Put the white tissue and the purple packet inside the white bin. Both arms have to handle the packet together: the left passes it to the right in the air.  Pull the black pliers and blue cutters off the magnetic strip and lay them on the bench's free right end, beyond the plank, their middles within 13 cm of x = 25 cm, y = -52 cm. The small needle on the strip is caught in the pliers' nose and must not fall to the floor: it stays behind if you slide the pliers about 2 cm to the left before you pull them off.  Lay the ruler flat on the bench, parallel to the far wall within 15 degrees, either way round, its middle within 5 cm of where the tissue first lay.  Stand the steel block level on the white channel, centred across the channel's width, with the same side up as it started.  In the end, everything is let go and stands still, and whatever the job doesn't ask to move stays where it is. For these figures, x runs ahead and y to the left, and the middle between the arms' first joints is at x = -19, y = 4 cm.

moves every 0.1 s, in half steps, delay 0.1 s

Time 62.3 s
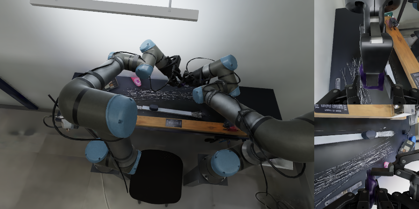C560 R539708405438577516426436519010 L541708405565574483475500403056

hold
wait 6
R514482497 L490474501
R527466493 L478450504
R539450488500504498491 L468434501499494490496
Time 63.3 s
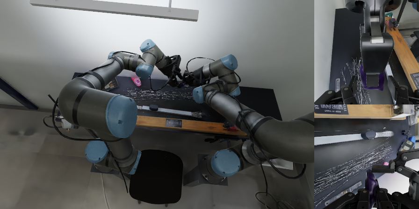C560 R540706405438577516426436520010 L541706405565574483474500403062

R541452486497508494491 L468440499498488480500
R542448482495514488491 L467446491497482470489
R544448480492518483491 L465450491497480468493
R544446474490524481491 L465454487496478464486
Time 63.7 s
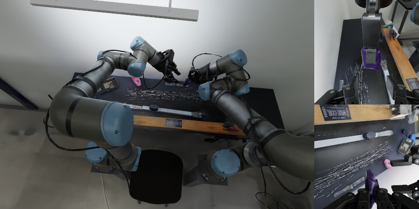C560 R547697402442580518424440525010 L535695404575565487482501402054

R543446472488526479491 L465454487494478460493
R543444472488526479491 L464456485494478458486
R543444472490526477491 L463454488494478458493
R528466483494516484491 L475472492497484474494
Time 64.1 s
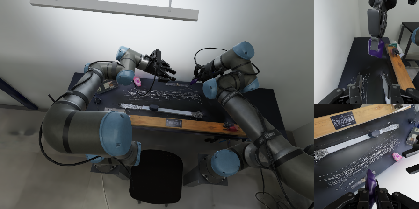C560 R555687397456588519422452541010 L529687402589545496496500400040

R513486493497508492491 L488486497499492490500
hold
hold
hold
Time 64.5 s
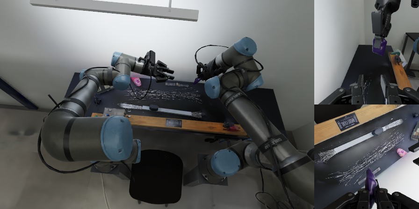C560 R558683395462590520422457546010 L527684401593538501501500400037

hold
R506504503
R525510512502502498491
R555522525502504496491
R590536535503508492491
R623550540503510490491
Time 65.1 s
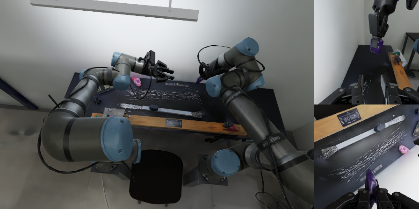C560 R564686398464591521422458547010 L527684401593538501501500400037

R652558537505512487491
R680568531503514486491
R705576516500516484491
R727584496498516482491
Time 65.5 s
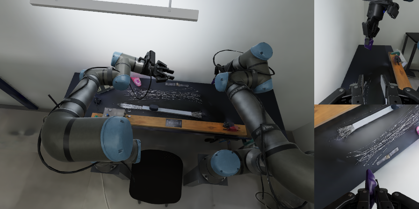C560 R592696404473593526423463552010 L527684401593538501501500400037

R740590470496516482491
R749594441496516482491
R749598411494516484491
R741598380492516485491
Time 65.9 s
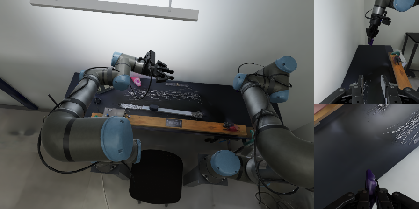C560 R635712398486595526426472561010 L527684401593538501501500400037

R729600351489516487491
R706596327489516489491
R682594309487516491491
R653590300487514493491
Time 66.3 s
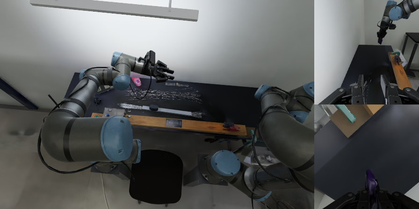C560 R675729371496598521430482569010 L527684401593538501501500400037

R627586299487512495491
R598578306490510497491
R571568318492510499491
R549560339492510499491
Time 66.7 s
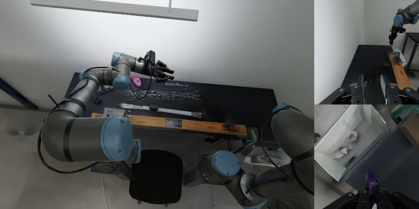C560 R698744336500599514435489576010 L527684401593538501501500400037

R531548366494508501491
R519536402494506501491
R508522439
R501510474
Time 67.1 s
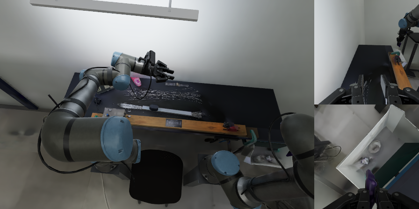C560 R703752314501599511439492579010 L527684401593538501501500400037

R499504492
hold
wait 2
R504520504
R515570515
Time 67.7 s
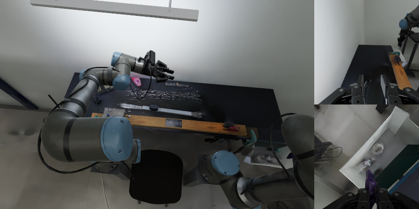C560 R704753312501599510439492579010 L527684401593538501501500400037

R525634526
R521684530
R507700525
R492680517
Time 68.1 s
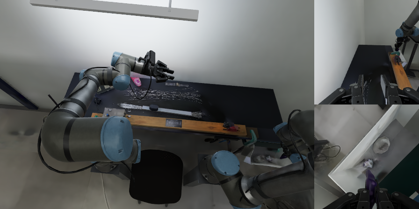C560 R707777316501599510439492579010 L527684401593538501501500400037

R487624509
R492558503
R498514500
hold
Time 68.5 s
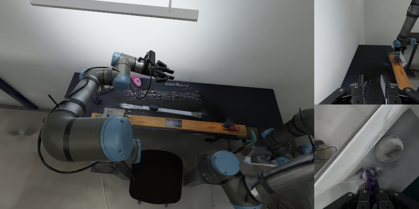C560 R706797317501599510439492579010 L527684401593538501501500400037

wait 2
R500508504
R501518506
R501524508
R501526506
R500524504
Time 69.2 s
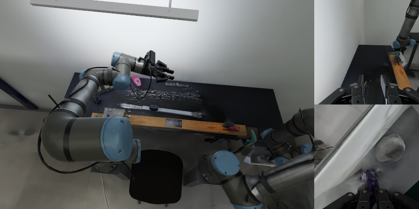C560 R706800318501599510439492579010 L527684401593538501501500400037

R502526502
R502518502
R502514502
R500506500500500500522
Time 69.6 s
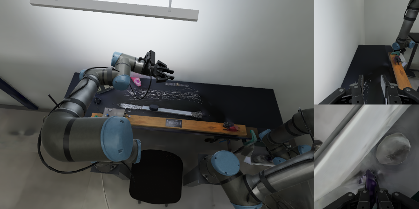C560 R706804318501599510439492579010 L527684401593538501501500400037

R500504500500500500522
R500500500500500500522
R500500500500500500512
hold
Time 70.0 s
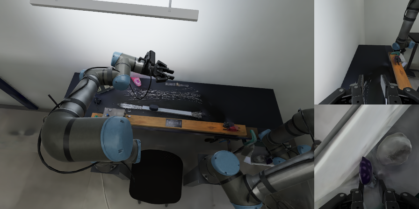C560 R706804318501599510439492579031 L527684401593538501501500400037

hold
hold
hold
hold
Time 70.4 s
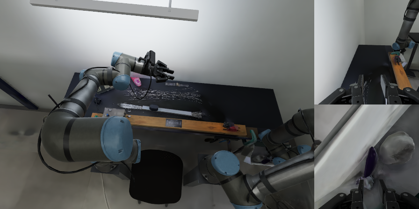C560 R706804318501599510439492579031 L527684401593538501501500400037

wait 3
R500488500
R500476500
R499430494
R497394490
R494366484
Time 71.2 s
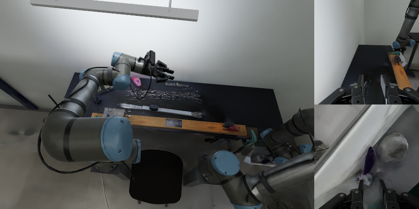C560 R706800318500599510439492579031 L527684401593538501501500400037

R492368483
R492370481
R490370481
R478374480506496501500
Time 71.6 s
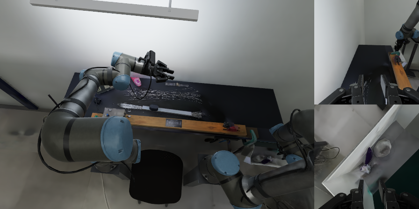C560 R704774315500600510440492579031 L527684401593538501501500400037

R466378479511492505500
R448384477517486508500
R435388476519484510500
R429392475521482510500
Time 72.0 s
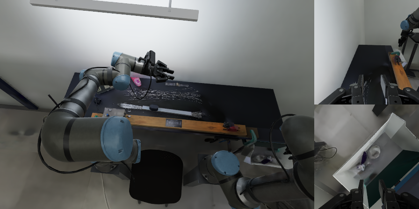C560 R697752311496599517436485575031 L527684401593538501501500400037

R425394475521482512500
R452432483515488509500
R481468494508494503500
hold
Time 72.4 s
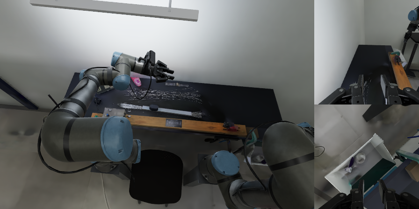C560 R686737307488596527430473566031 L527684401593538501501500400037

hold
hold
hold
R487518509502496502500
R449568535513482511500
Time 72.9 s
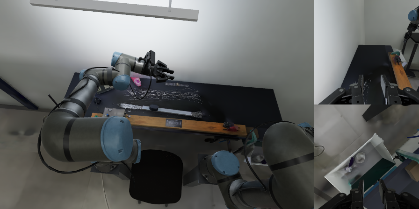C560 R686737307488595527430472566031 L527684401593538501501500400037

R386630563526466522500
R321666580541454530500
R270660575549452533500
R245622559553456533500
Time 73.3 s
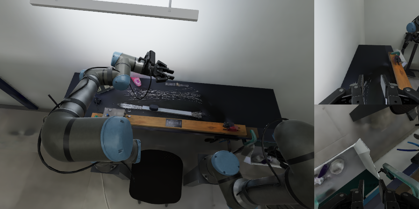C560 R664759318469587539423453544031 L527684401593538501501500400037

R253572538553464529500
R295528522544474522500
R366504509529484513500
R438498504513492507500
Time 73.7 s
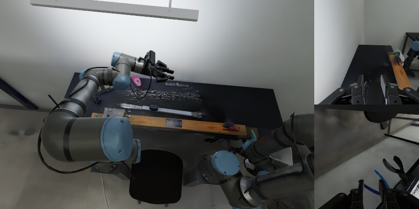C560 R627771324447567553427433512031 L527684401593538501501500400037

R484498500
hold
hold
hold
